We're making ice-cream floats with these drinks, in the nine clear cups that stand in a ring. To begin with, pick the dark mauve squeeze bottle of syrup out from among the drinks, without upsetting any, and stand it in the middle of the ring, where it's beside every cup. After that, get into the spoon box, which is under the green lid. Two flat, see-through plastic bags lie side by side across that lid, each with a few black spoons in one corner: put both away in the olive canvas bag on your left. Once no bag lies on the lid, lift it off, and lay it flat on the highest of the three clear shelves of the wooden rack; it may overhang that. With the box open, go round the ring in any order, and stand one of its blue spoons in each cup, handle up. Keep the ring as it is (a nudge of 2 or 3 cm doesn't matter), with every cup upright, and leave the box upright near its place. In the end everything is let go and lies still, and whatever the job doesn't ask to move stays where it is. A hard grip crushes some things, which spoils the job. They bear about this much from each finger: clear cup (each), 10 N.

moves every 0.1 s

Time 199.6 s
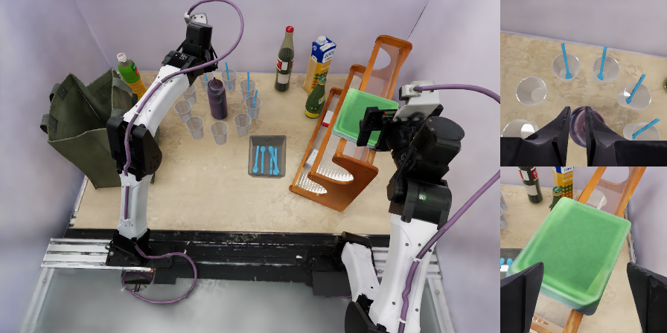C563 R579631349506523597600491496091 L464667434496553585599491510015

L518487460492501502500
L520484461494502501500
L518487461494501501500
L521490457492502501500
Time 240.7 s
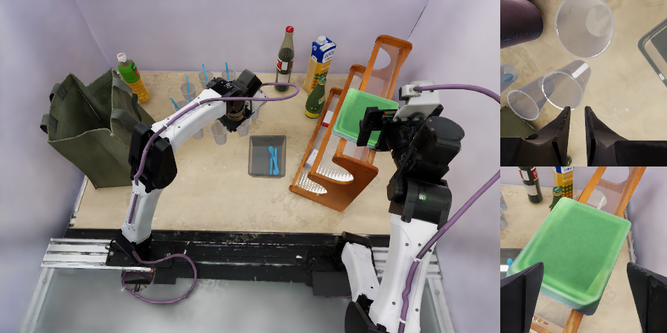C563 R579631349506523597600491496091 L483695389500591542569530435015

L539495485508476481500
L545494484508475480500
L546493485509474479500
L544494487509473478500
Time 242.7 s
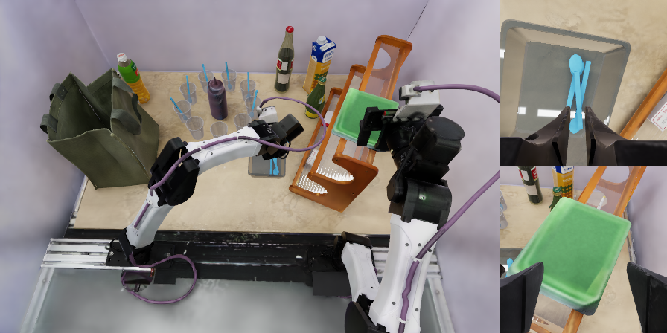C563 R579631349506523597600491496091 L520707372506581559597481517015

L505507501503493496500
L503505502503495497500
L502503503503497498500
L502502503503497499500
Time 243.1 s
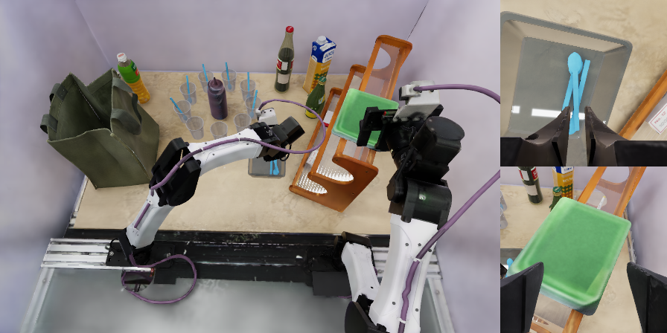C563 R579631349506523597600491496091 L521708372506580559596479520015

L501502503503498499500
L501502503503498499500
L501501502503498499500
hold
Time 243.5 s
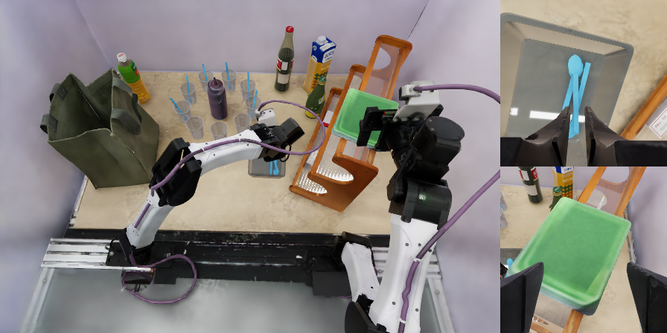C563 R579631349506523597600491496091 L521709373505579561595478521015

hold
hold
hold
hold
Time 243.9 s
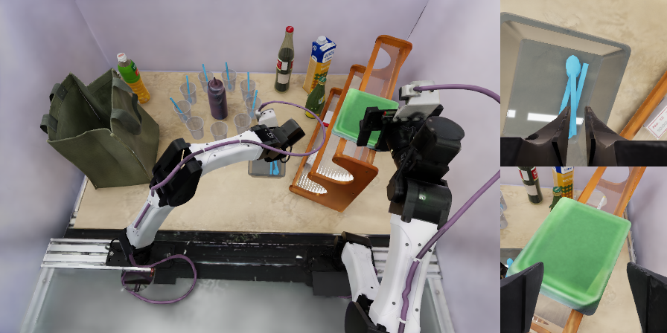C563 R579631349506523597600491496091 L521709373505578562595477521015

hold
L499507500499501502500
L500513500498501503500
L500518500498501503500
L500517500498500503500
L500515501498501503500
L501512501
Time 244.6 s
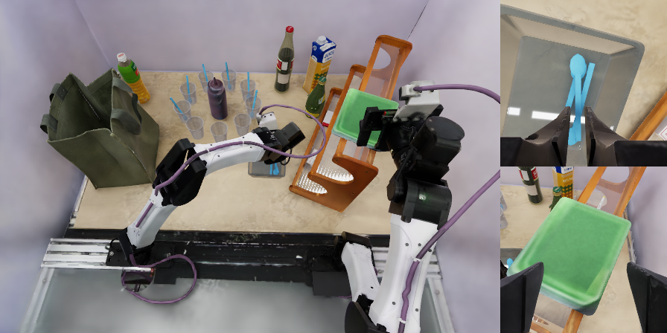C563 R579631349506523597600491496091 L521714372503580560596480522015

L501511501499500502500
L502511502499500502500
L501512502
L502511502499501502500
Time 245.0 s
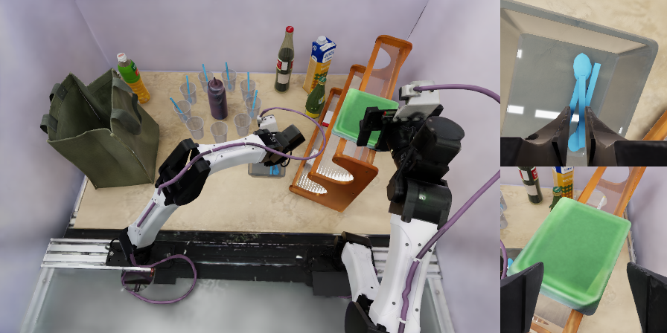C563 R579631349506523597600491496091 L520718372501580559596483522015

L503506502
L503502503
L504500503
L503500502
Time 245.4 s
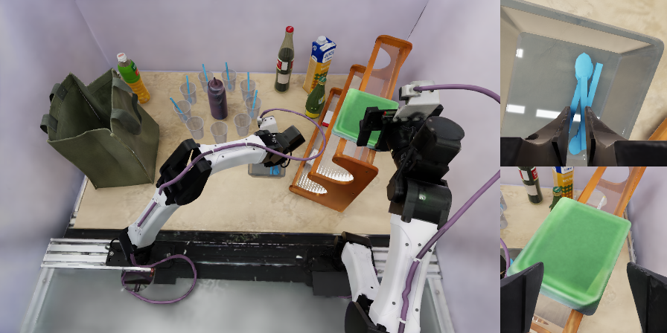C563 R579631349506523597600491496091 L520719372500581559596483522015

L503500502
L503500502
L503500502
L503500502
L502500501
hold
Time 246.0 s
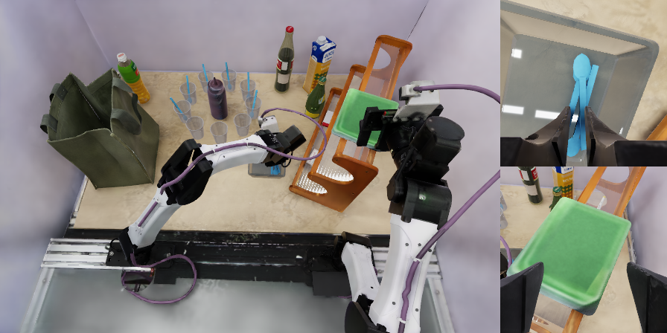C563 R579631349506523597600491496091 L521719373501580560596483522015

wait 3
L498498499
L497496498
L497492498
L498488498500500499500
L500488500500500498500
L503488502
L503488502501500498500
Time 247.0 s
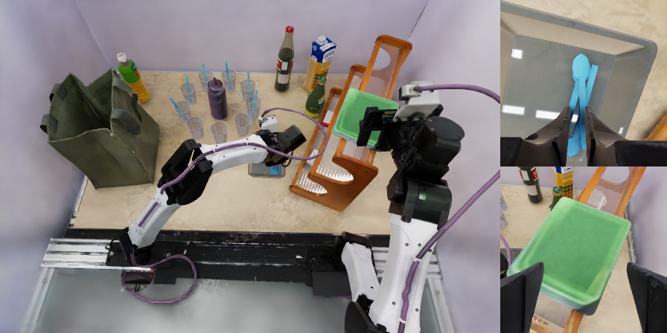C563 R579631349506523597600491496091 L522718373501580560596483521015

L504490502
L502497501
hold
hold
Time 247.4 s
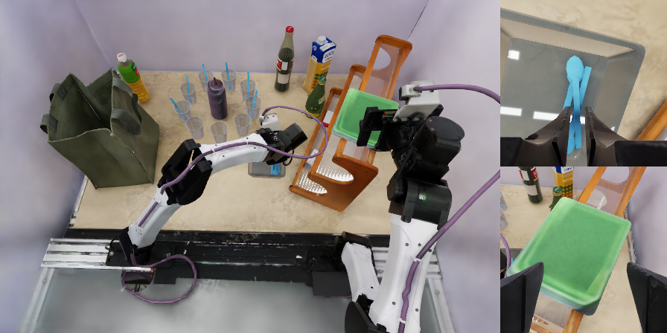C563 R579631349506523597600491496091 L522717374502580560596481521015

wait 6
L499502499
L499505499499500501500
L499506499
L499508499
L499508499
L499506499
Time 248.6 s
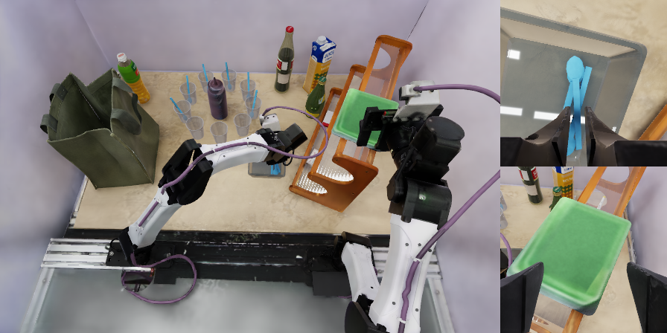C563 R579631349506523597600491496091 L522718374502580560596482521015

L499505499
L499505499
L499505499
L499505499
L499505499
L499505499
L499505499
L499505499
L499504499
L499503499
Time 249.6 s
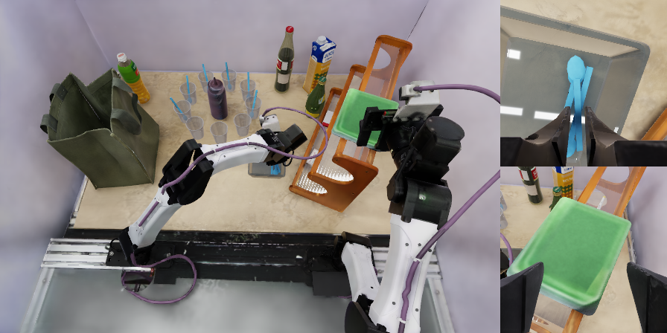C563 R579631349506523597600491496091 L522718374502580560596482521015

hold
hold
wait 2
L500500500499499500495
L500500500499499500495
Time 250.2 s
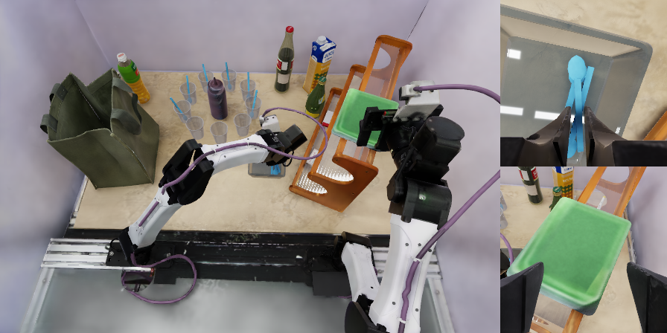C563 R579631349506523597600491496091 L522719374501580560596482521012

L500500500499500500492
L500499500499500500494
L500499500499500500495
L501498500499500500495
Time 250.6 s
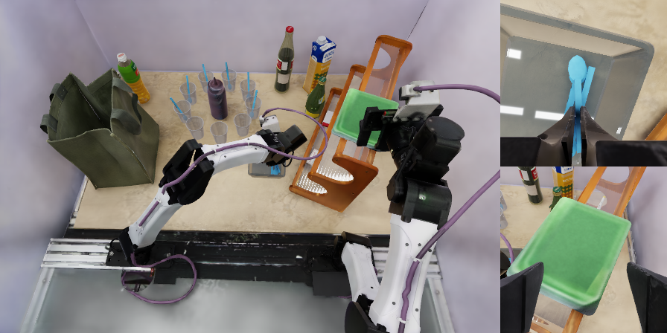C563 R579631349506523597600491496091 L522719374501580560596483521005

L501498500500500500495
hold
L500487500501500498504
L500476500502500496500
L500462499504500494500
L500448499505500492500
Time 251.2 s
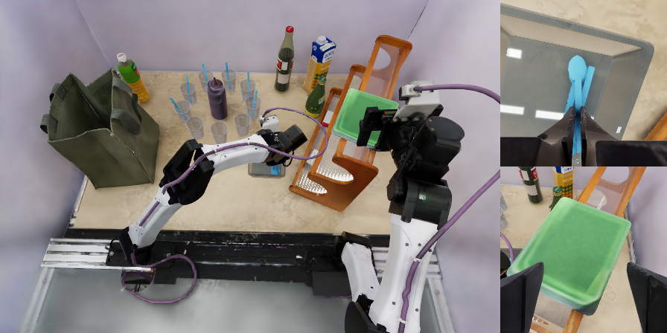C563 R579631349506523597600491496091 L522718373501580559596483521005

L499441499506500490500
L499438500507499490500
L498453500506499492500
L498469499504499495500
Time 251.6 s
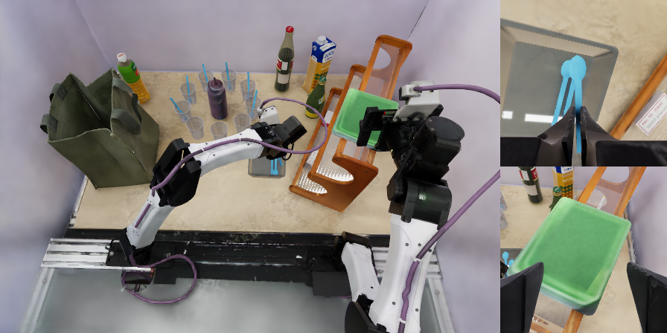C563 R579631349506523597600491496091 L523706374507578563595475520005

L496482499502499497500
L496486499
L497486499502499498500
L497486499502500498500
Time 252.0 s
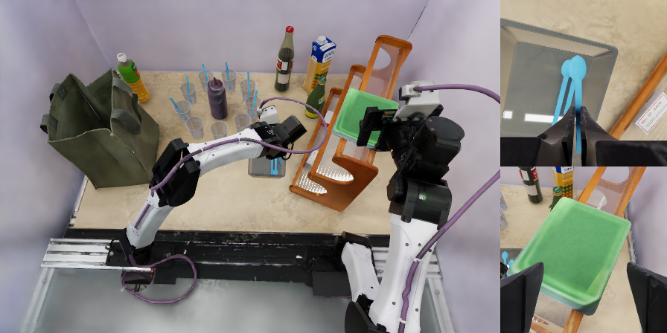C563 R579631349506523597600491496091 L523706373507578562595475520005

L498486499502500497500
L498486501502499497500
L501488502502500497500
L503493502
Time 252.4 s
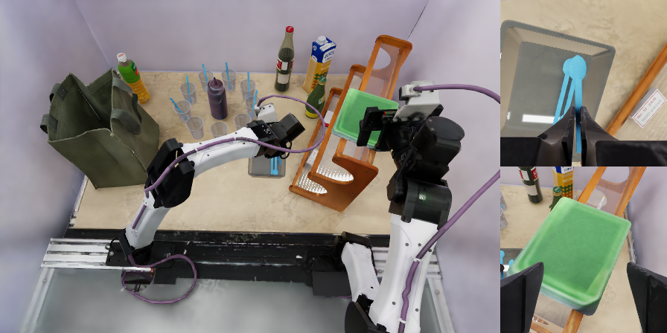C563 R579631349506523597600491496091 L522702373509577563594473520005

L502500502
L502503502
L502503502
L502503501
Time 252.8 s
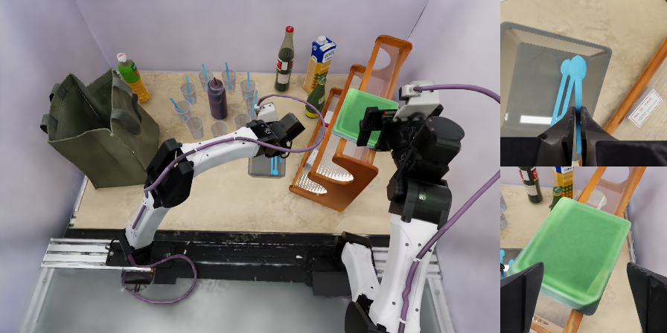C563 R579631349506523597600491496091 L522701373509576564594472520005

L501504500
L500504500
L500504500
L499504499
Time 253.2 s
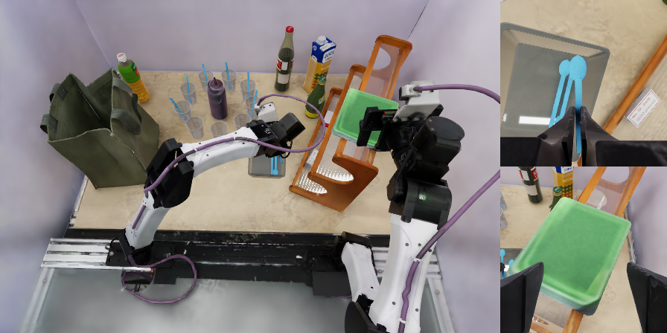C563 R579631349506523597600491496091 L523701373510576564594471520005

L499504499
L499504499
L500503499
L500503499
L500503500
L499502500
L500502500
L500503499
L500502499
L500502500
L499502500
L499502500
L500502500
L496494500500507505500
L492487500500513509500
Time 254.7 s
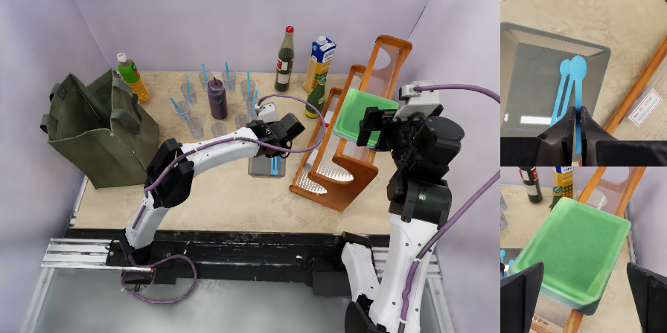C563 R579631349506523597600491496091 L522701373510576564595473518006

L486481501500519514500
L482475502500522515500
L478469506500523516500
L476465508501524515500
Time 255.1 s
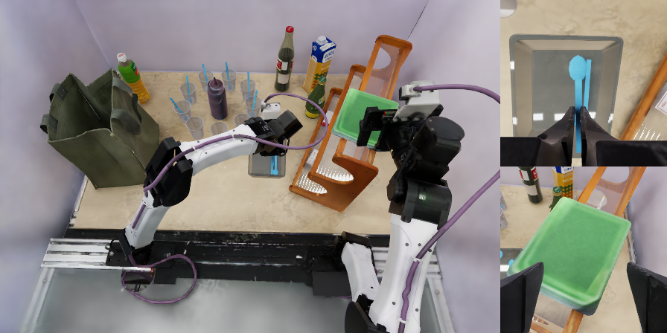C563 R579631349506523597600491496091 L518702373509580559599489499006

L473462508501524515500
L472462507501524515500
L470461508501524515500
L469460509502524515500
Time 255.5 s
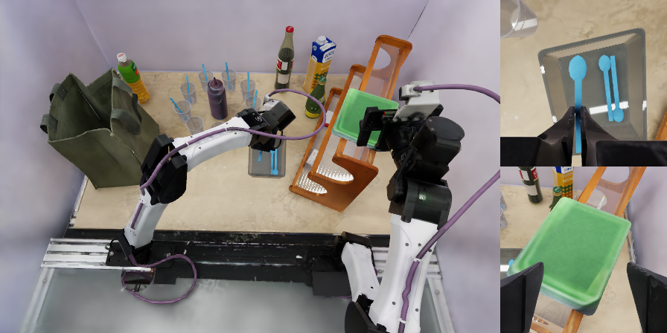C563 R579631349506523597600491496091 L509700375507583555597507477006

L467461510502524515500
L465462511501524515500
L464464511501524516500
L463466511500524516500
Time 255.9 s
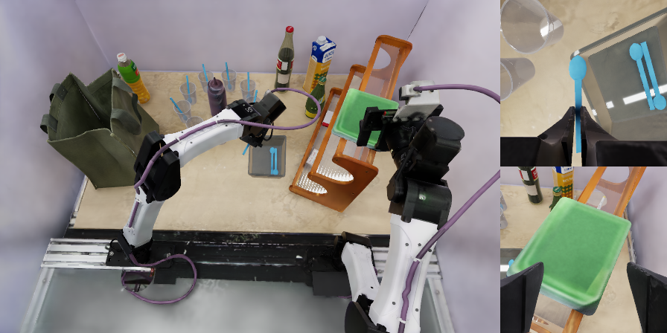C563 R579631349506523597600491496091 L499697378504586551587522457006

L463466512500524516500
L462465512500524516500
L462464513501524515500
L461463513501524515500
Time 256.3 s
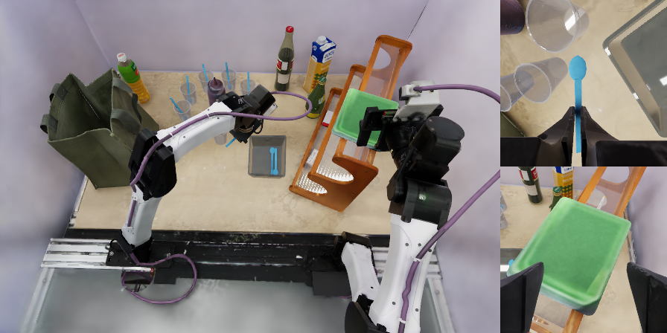C563 R579631349506523597600491496091 L489695382499588548571534438006

L461464514501524515500
L460466513500524516500
L459470512499524517500
L459472511498524518500
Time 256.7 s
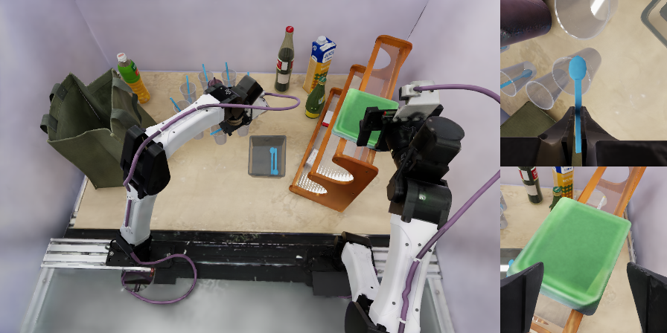C563 R579631349506523597600491496091 L478691387495588546550543425006

L459472510498524518500
L459472509497524518500
L460472509497524518500
L460474508497524518500
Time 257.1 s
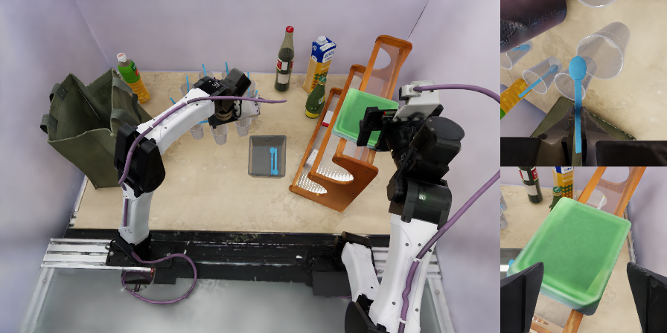C563 R579631349506523597600491496091 L468688391490589544525545415006

L461475508497524518500
L462476507497524519500
L464476507497523519500
L466477507496523519500
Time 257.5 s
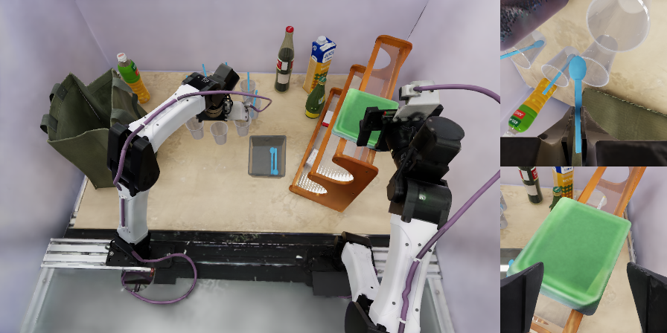C563 R579631349506523597600491496091 L459686395485589543498543410006

L468479506496523520500
L469481505495523520500
L472483504495523520500
L474483504495523519500
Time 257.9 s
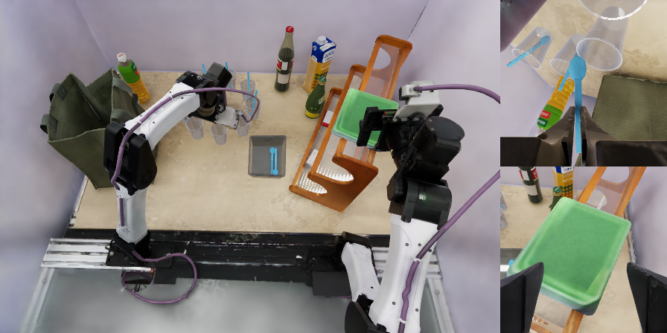C563 R579631349506523597600491496091 L452685398479589541472535411006

L477486503494523519500
L480487502494523518500
L484492501494521517500
L488496500495519515500
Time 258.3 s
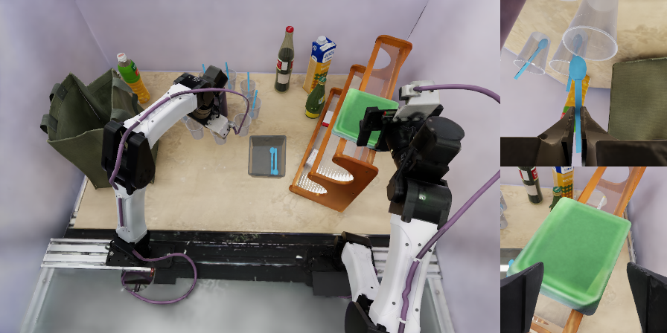C563 R579631349506523597600491496091 L448688399474589538448520417006

L492504500498514511500
L496510500500509507500
L498512500503505504500
L501509501504502501500
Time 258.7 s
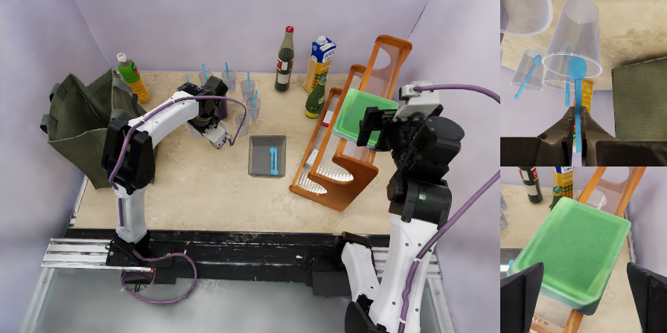C563 R579631349506523597600491496091 L447696398471589536439511421006

L502507502505501500500
L501499503506500500500
L502499502505500500500
L502498501504500500500
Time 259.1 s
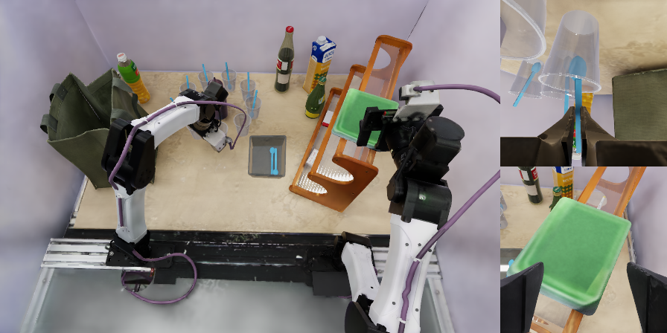C563 R579631349506523597600491496091 L447700398471588537439513422006

L502499500504500500500
L502500499503500501500
L502501498
L502501499503500501500
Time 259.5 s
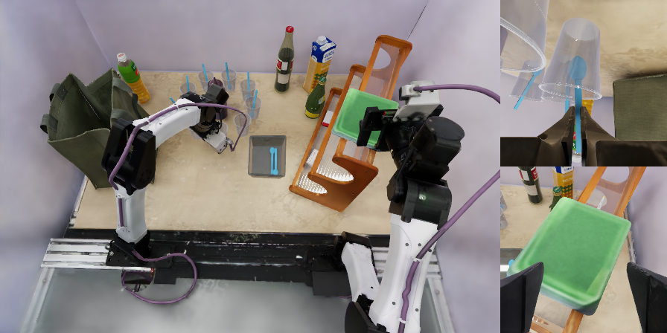C563 R579631349506523597600491496091 L448702398472588538439514422006

L501502499
L500501498
L500498499502499501514
L501496500502499501510
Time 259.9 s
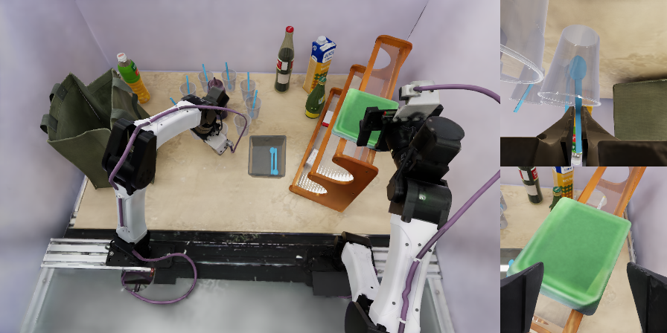C563 R579631349506523597600491496091 L448703398472588539439514422012

L500495499502499501508
L500495499
L500495499
L500496499
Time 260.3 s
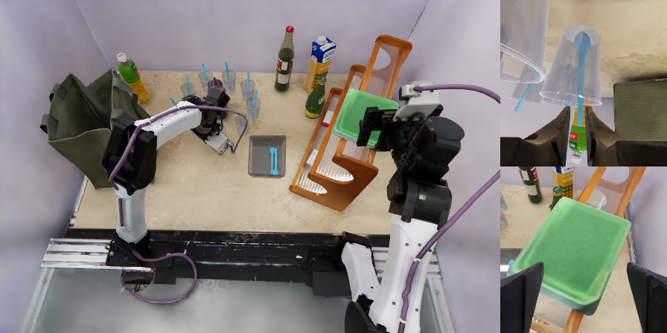C563 R579631349506523597600491496091 L448703398471587539438515423016

L499496499
L499497499
L499498499
L499498499
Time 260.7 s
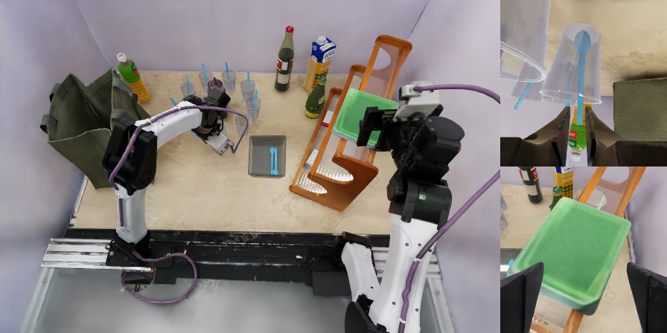C563 R579631349506523597600491496091 L448703398470587540439515422016

L499498499
L500498500
L500498500
L500498500
L500498500
L500498500
L500498500
L500498500
L500498500
L502482497501499499500
L503466495501498498500
L506460493503494494500
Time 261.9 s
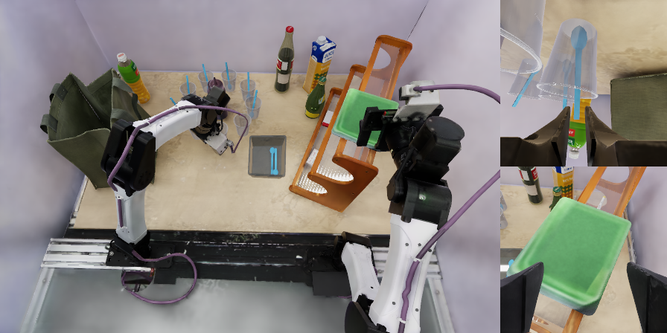C563 R579631349506523597600491496091 L448700397470587539440515421016

L509458494506490490500
L511469493507485486500
L512482491506482484500
L516491490506480481500
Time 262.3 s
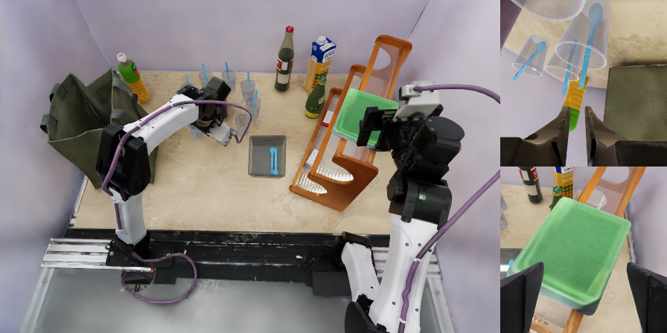C563 R579631349506523597600491496091 L450690395474587543453527416016

L520495490506479480500
L525495489507479478500
L528494490507478477500
L532495489507478476500
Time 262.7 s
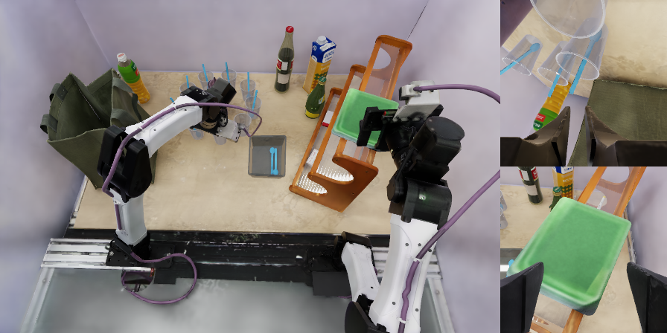C563 R579631349506523597600491496091 L455691391479588543474537411016

L534496490507478476500
L537498489506478475500
L539499489506478475500
L542499490507477474500
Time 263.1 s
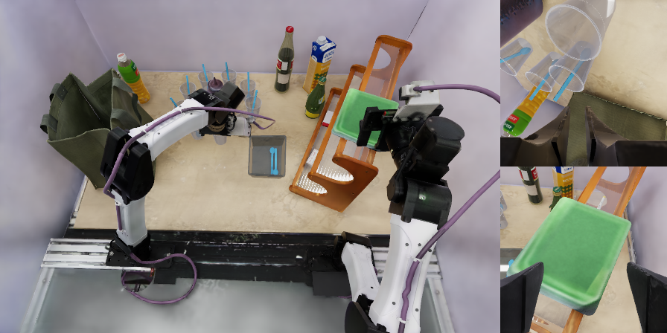C563 R579631349506523597600491496091 L463692385486589543499543410016

L544499491507477474500
L547500492507477473500
L548501493507477473500
L549502494506477473500
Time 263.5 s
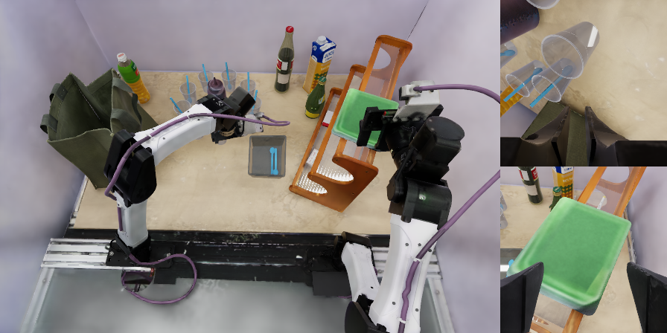C563 R579631349506523597600491496091 L473693380494589545525545414016

L550503494506477473500
L550504495505477473500
L551505495505477473500
L550507496504477474500
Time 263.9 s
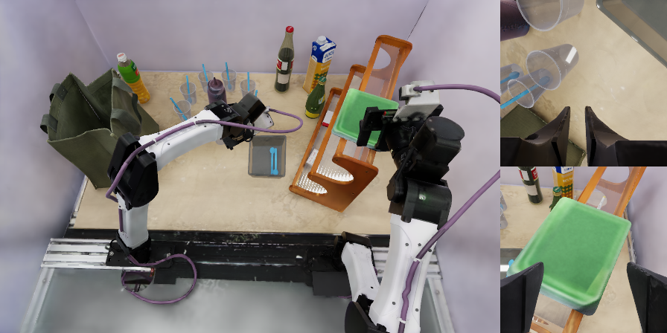C563 R579631349506523597600491496091 L484694375502587549550541424016

L550509496504477474500
L550511497503477474500
L549514498503477475500
L547517499502477476500
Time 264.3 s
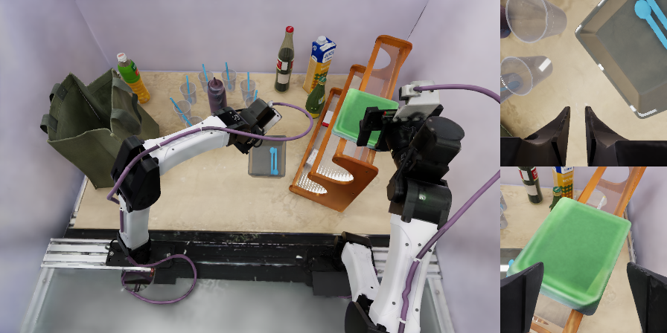C563 R579631349506523597600491496091 L495694371511584552572530437016

L545519500501477476500
L543520501501476477500
L541521502502476478500
L538524502502475478500
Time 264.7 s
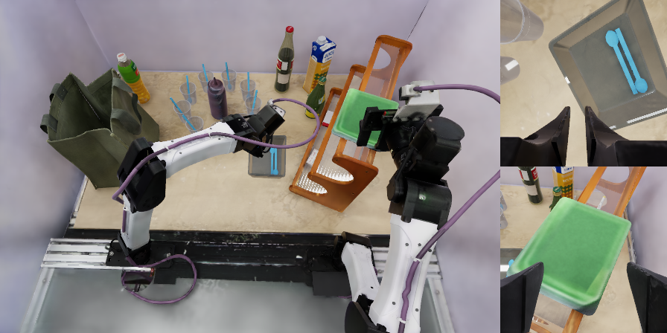C563 R579631349506523597600491496091 L505696369517581556588514454016

L536526502501475479500
L531529503501476480500
L527529505501478483500
L523529506501481485500
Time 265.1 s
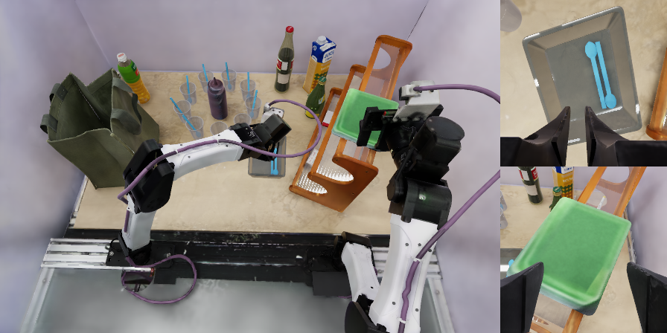C563 R579631349506523597600491496091 L513700368519578559596498473016

L519526507501484488500
L516524507501487490500
L513523506501488492500
L512523505501490494500
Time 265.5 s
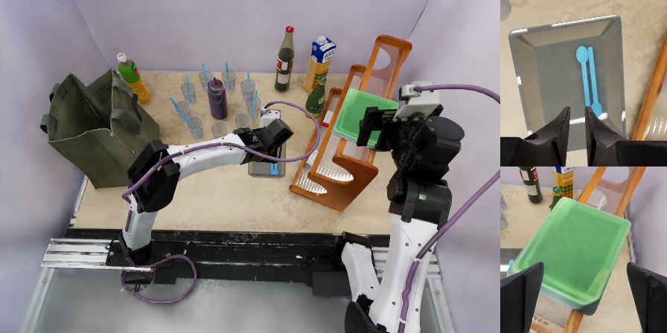C563 R579631349506523597600491496091 L516703368519576562598488485016

L511524504500490495500
L511526504500491495500
L508524504500493496500
L507521505501495498500
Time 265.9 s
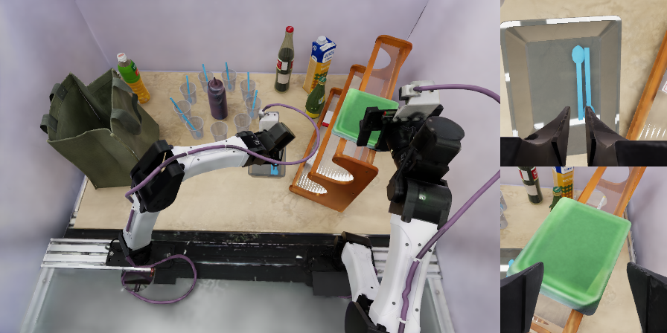C563 R579631349506523597600491496091 L517706368518576563598483491016

L505518505501497499500
L505516505
L505516504
L504516504
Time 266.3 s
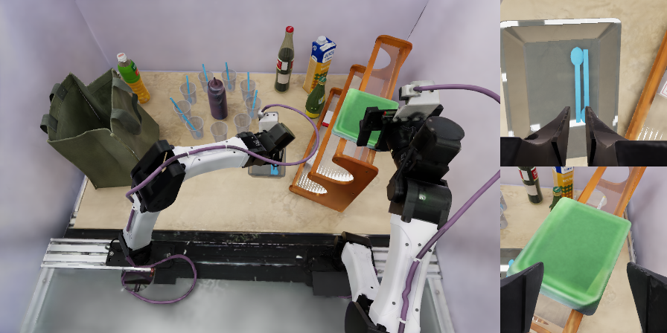C563 R579631349506523597600491496091 L518707368518575563598482493016

L503515503
L502510502
L501503501
L501498501
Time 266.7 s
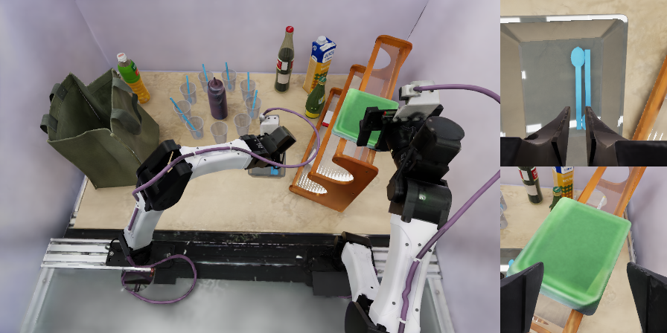C563 R579631349506523597600491496091 L519710369517575563598483493016

L501497501
L500498500
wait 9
L503502502
L507505504
L506510504499500502500
L506513503
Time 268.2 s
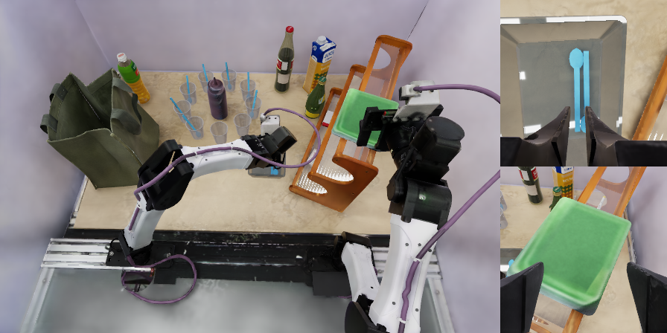C563 R579631349506523597600491496091 L519712369517575563598483494016

L504514502499500502500
L502512501499500502500
L502510502499500502500
L502508502
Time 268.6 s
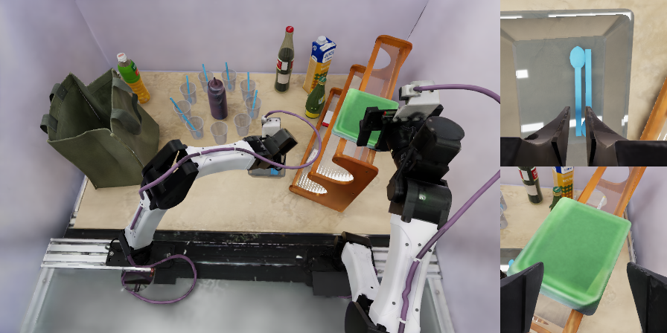C563 R579631349506523597600491496091 L519715369515577562599485494016

L502510501
L502509502499500502500
L502507502
L502507502
